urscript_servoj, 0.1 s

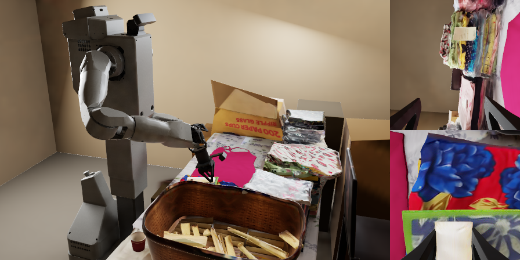R joints -57 -55 87 103 -115 -31 -50, 566 -198 172, 36 6 -93, 15 -99 0, 35. L joints -36 9 -1 -118 -80 -19 -6, 407 171 222, 93 -38 -2, -6 -9 -99, 67. Camera 1041 -1637 961, -34 88 -34, 93 36 0
servoj([-0.9965, -0.9655, 1.5124, 1.8051, -2.0016, -0.5453, -0.8792]) # right
rq_move(156) # right
servoj([-0.6274, 0.1570, -0.0097, -2.0546, -1.3926, -0.3264, -0.1092]) # left
rq_move(64) # left

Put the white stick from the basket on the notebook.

servoj([-1.0084, -0.9523, 1.5353, 1.7899, -1.9974, -0.5475, -0.8735]) # right
rq_move(187) # right
servoj([-0.6238, 0.1576, -0.0084, -2.0546, -1.3917, -0.3270, -0.1096]) # left
rq_move(62) # left
